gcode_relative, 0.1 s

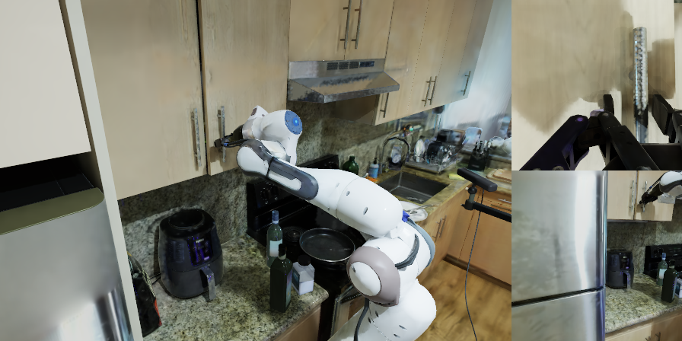R 608 -23 707, 92 6 -38, -6 100 0, 42. Camera -249 560 1019, 70 -61 -38, -65 -76 0

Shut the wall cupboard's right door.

G91 G1 X1.6 Y0.1 Z-0.2 A0.0 B-0.1 C-0.3 S41.9
